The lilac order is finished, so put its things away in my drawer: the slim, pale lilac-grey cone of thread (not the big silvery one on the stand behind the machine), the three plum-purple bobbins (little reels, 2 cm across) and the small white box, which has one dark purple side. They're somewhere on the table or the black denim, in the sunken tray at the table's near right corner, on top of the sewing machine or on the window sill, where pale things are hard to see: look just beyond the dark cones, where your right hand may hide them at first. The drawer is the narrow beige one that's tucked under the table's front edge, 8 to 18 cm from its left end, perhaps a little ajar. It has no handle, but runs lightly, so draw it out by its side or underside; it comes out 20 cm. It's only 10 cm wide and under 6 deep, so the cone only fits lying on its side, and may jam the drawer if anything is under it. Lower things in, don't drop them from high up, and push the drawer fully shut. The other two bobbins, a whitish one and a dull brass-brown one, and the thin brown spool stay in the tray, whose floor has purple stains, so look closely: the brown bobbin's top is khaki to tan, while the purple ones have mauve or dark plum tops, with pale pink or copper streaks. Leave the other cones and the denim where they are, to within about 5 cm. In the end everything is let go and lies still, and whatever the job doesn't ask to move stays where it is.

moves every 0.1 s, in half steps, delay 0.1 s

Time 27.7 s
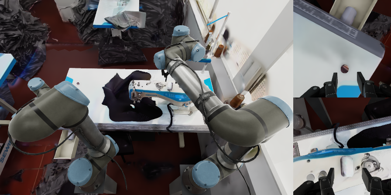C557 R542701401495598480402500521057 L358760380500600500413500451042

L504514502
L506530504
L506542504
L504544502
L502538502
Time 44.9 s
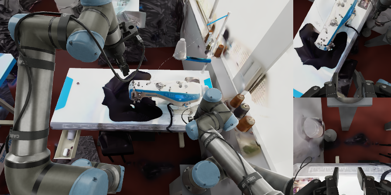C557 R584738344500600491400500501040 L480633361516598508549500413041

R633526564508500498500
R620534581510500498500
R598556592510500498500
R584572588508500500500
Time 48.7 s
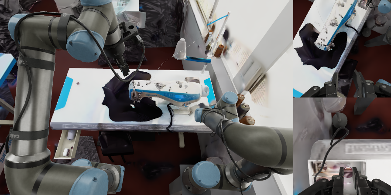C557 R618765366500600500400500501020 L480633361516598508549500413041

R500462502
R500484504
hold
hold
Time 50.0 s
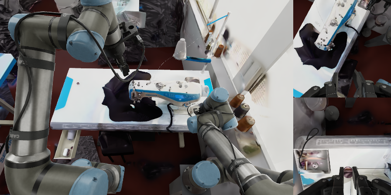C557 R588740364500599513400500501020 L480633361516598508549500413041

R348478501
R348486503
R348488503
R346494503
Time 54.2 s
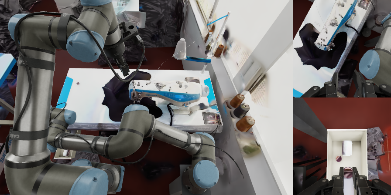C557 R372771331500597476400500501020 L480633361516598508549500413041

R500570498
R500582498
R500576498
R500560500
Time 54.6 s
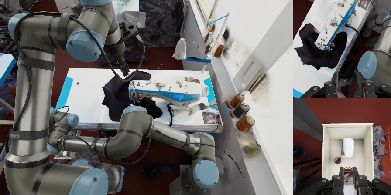C557 R372782330500597476400500501020 L480633361516598508549500413041

R500544500
R500542500
R502526500498500500514
R502512500498500500509
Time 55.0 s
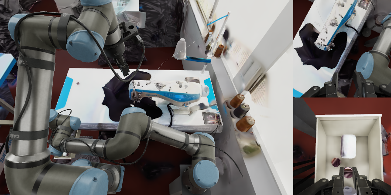C557 R372790330500597476400500501020 L480633361516598508549500413041

R502502500500500500509
hold
hold
hold
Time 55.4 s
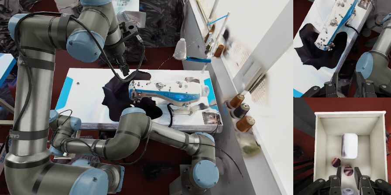C557 R373792330500597476400500501028 L480633361516598508549500413041

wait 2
R498478500
R498460500
R500418500
R500392500
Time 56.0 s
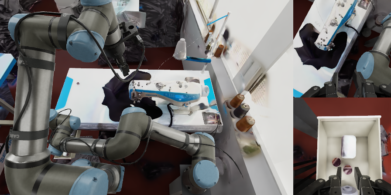C557 R373787330500597476400500501028 L480633361516598508549500413041

R524372503
R546374504
R596408510504500500500
R625442516508500500500
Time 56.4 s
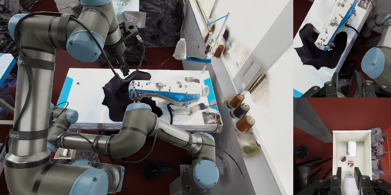C557 R378766330500597476400500501028 L480633361516598508549500413041

R649468517510500498500
R647468517508500498500
R647470517508500500500
R647472517508500500500
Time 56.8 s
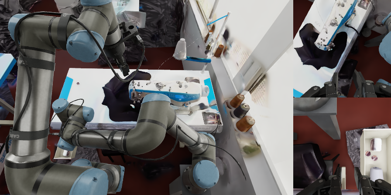C557 R403758333500598481400501501028 L480633361516598508549500413041

R647472517508500500500
R645472517508500500500
R647470517508500500500
R647470515508500500500
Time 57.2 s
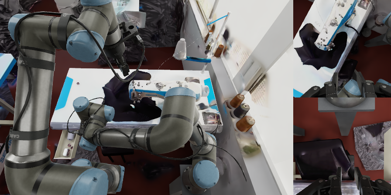C557 R430753336500599486400500501028 L480633361516598508549500413041

R647470515508500498500 L485512511
R647472517508500500500 L471526521
R647472517508500500500 L448550540500502502500
R647472517506500500500 L436564549500504504500
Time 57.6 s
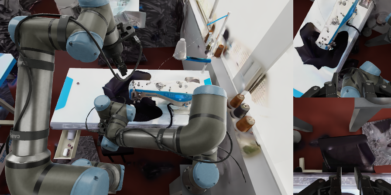C557 R457747338500600491400500501028 L477636363515598508548500413041

R647472515506500498500 L419582562498506504500
R647474515506500498500 L411588566498506504500
R650476513506500500507 L405592570498506504500
R650476513506500500507 L405594572500506504500
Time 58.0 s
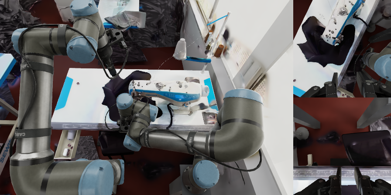C557 R484742341500600495400500501029 L463651374513599507545500411041

R650476511504500500511 L405594572498506504500
R650476511504500498500 L405596572498506504500
R650476511504500500510 L405594572498506504500
R650476511504500500506 L405596572498508504500
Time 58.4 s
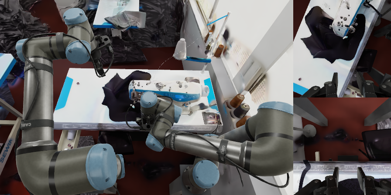C557 R511737343500600498400500501040 L445668388511599505542500409041

R650478511502500500513 L405594572498508504500
R650478509502500498508 L405596572498506506500
R652480509500500498515 L405594572498506504500
R652480507500500498509 L407596572498506504500
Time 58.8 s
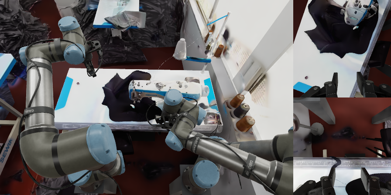C557 R538733345500600500400500501053 L428685401509600504538500407041

R650480507500500500517 L405594570498506504500
R650480505500500500510 L405596570498506504500
R648480507500500500518 L405596570498506504500
R646482505500500500509 L405596572498506504500
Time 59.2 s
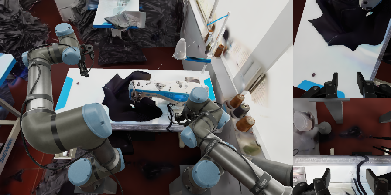C557 R565729346500600500400500501071 L411702414507600502534500406041

R626482506500500500515 L405594572500506506500
R610484505500500500506 L405592572500506504500
R576488503498500500508 L405594572498506504500
R556492503 L405592574498506504500
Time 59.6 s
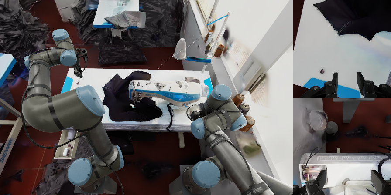C557 R587726347500600500400500501086 L394719427504600502531500405041

R526498501 L407594572498506504500
R512500501 L409596568500506504500
L419604560498506504500
L428610553498506504500
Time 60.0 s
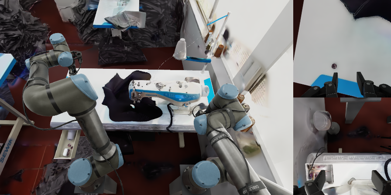C557 R592725347500600500400500501088 L378736439502600500527500404041

L452606536
L469600521
L488576507
L494558502
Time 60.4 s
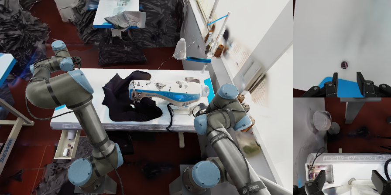C557 R592725347500600500400500501088 L370755446500600500525500403041

L498528498
L498514498
hold
hold
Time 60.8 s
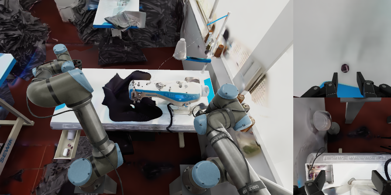C557 R592725347500600500400500501088 L369760446500600500525500403041

hold
L498516502
L500530504
L500540504
L502542502
L502538500
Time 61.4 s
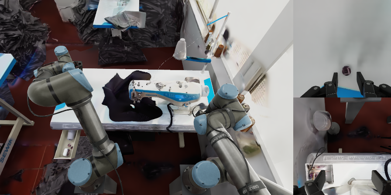C557 R592725347500600500400500501088 L369765447500600500525500403041

L502534500
L502520500500500500460
L500510500500500500460
L502502498500500500461
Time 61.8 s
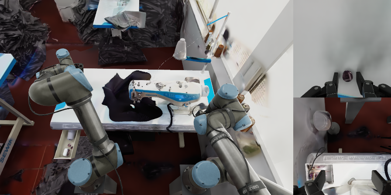C557 R592725347500600500400500501088 L369770447500600500525500403031

L502502498500500500477
L502502498500500500480
L500502498500500500480
L500492498500500500480
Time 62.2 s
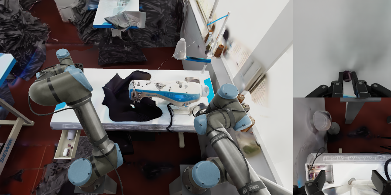C557 R592725347500600500400500501088 L369770447500600500525500403020

L502484498
L502464498
L500446502
L500442502
L500448502
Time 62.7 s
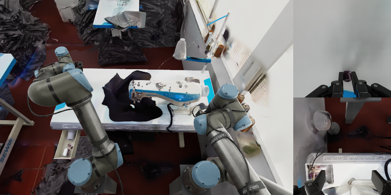C557 R592725347500600500400500501088 L369764446500600500525500403020

L500470502
L500484502
L500496500
L500496500
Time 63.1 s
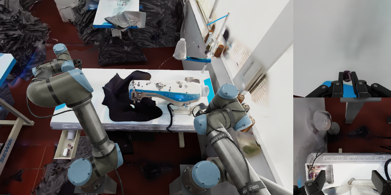C557 R592725347500600500400500501088 L369759446500600500525500403020

L500496500
L500496500
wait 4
L499500482
L500500462500502500490
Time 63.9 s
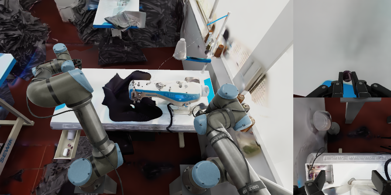C557 R592725347500600500400500501088 L369759446500600500525500403020

L498498422500506500490
L497498396500508500490
L496498368500508500490
L496500360500508500490
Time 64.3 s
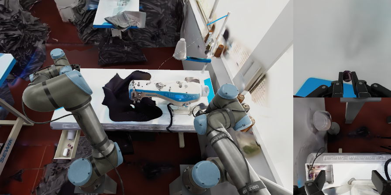C557 R592725347500600500400500501088 L369759432500600500521500402020

L497500352500510500490
L495498352500510500490
L495498352500510500490
L495498352500510500490
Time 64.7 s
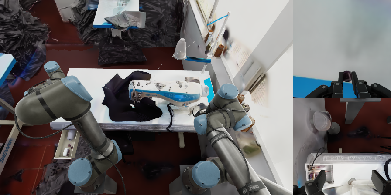C557 R592725347500600500400500501088 L368759401500600500515500401020

L497500352500510500490
L497498354500510500490
L497500354500510500490
L495500352500510500490
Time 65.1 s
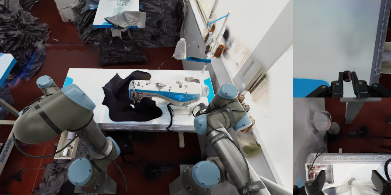C557 R592725347500600500400500501088 L368758378500600499509499400020

L495500352500510500490
L495498352500510500490
L496508358502508500490
L498518362500508498490
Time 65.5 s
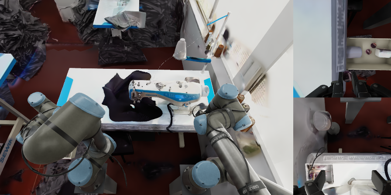C557 R592725347500600500400500501088 L367758350500600499503499400020

L497552394500506498490
L498576420500506500490
L500600458
L501604480
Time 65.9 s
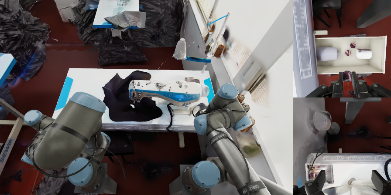C557 R592725347500600500400500501088 L366768332500600500499500400020

L500600498
L502590500
L502568500
L502556500
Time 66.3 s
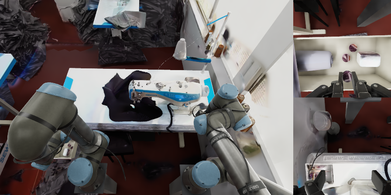C557 R592725347500600500400500501088 L366785330500600500499500400020

L500542500
L502538500
L502522500500500498514
L502510500500500498509
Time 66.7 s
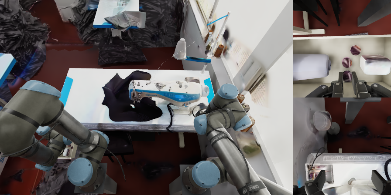C557 R592725347500600500400500501088 L366793330500600500499500400020

L500502500500500500509
hold
hold
hold
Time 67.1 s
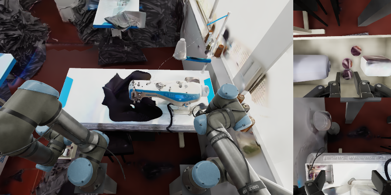C557 R592725347500600500400500501088 L366793330500600500499500400029

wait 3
L500478500
L500458500
L498414500
L498388500
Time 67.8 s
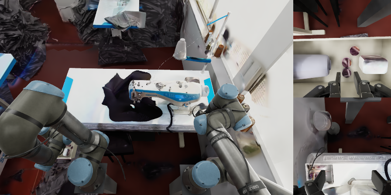C557 R592725347500600500400500501088 L367789330500600500499500400029

L495372480505490486500
L498380458509482472500
L497428430516468453500
L500470416519462445500
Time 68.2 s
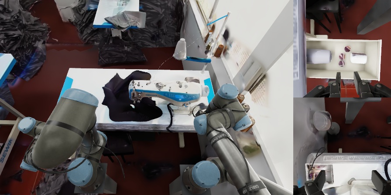C557 R592725347500600500400500501088 L367768325512599503507503400029

L498506406519456435500
L498506406519456437500
L498510408519456437500
L498514406521456437500
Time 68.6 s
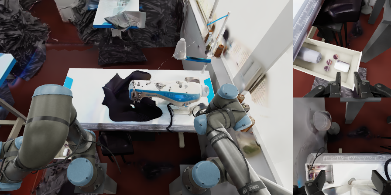C557 R592725347500600500400500501088 L367767309546586522535506406029

L497544424518464447500
L499572438514472459500
L501588476507486478500
L498586496502494490500
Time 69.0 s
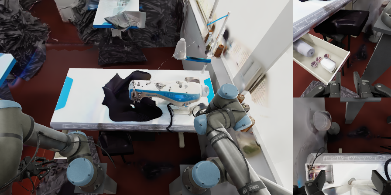C557 R592725347500600500400500501088 L366776296563565542555501417029

L499554524
L500526536
L502502550
L501502556
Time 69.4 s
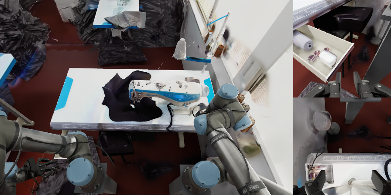C557 R592725347500600500400500501088 L366785299564564543556500417029

L503500576
L502500590
L501500602
L501500600
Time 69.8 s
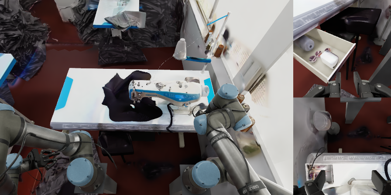C557 R592725347500600500400500501088 L366785313564564543556500417029

L501500600
L500500600
L500500598
L500500596
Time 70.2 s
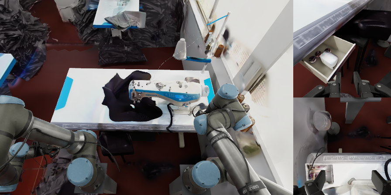C557 R592725347500600500400500501088 L367785331564564543556500417029

L501500574
L500500554
L499500530
L499500522
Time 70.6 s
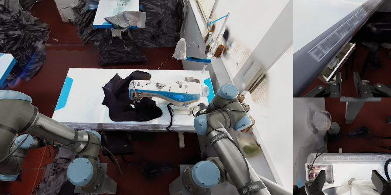C557 R592725347500600500400500501088 L367785344564564543556500417029

L499500514
L499500514
L498500510
L498500506
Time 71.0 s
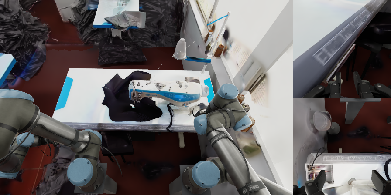C557 R592725347500600500400500501088 L367785347564564543556500417029

hold
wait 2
L493494482
L486488463
L473462443500500502513
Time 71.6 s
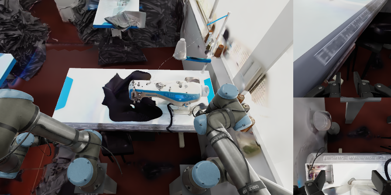C557 R592725347500600500400500501088 L366785346564564543556500417029

L465440438500500502513
L466420454500500502530
L473416475500500500519
L478414491500500500536
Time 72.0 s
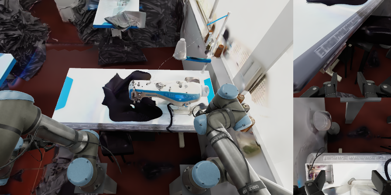C557 R592725347500600500400500501088 L361774337563564543556500417049

L478414491500500500523
L482430491500500500527
L486446493500500500515
L492472496500500500508
